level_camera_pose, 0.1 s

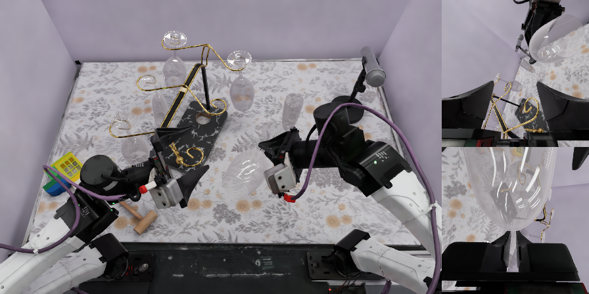R 80 646 386, -86 48 21, -34 -81 48, 9. L -65 600 357, 93 -10 35, 30 75 -59, 91. Camera 940, -2 85 52, 100 2 0
R520661347414548521466419548009 L484650339593490535530575441091

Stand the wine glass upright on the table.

R516657344408538509470416546000 L487654336596491525521583449091
